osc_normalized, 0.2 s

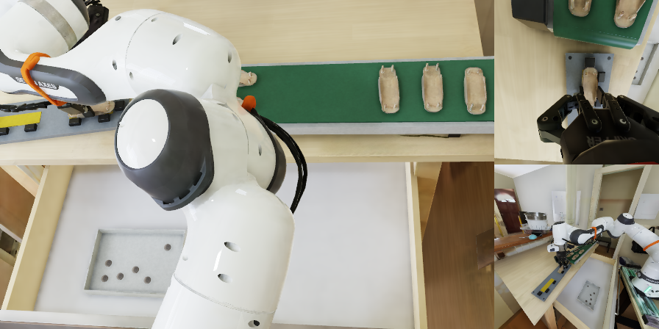R 671 153 31, -2 -1 -100, -99 14 2, 32. Camera -48 -193 848, 52 6 -85, -17 -97 -17

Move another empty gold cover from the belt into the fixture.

[0.002, -0.001, 0.002, 0.000, 0.000, 0.000, 0.66]
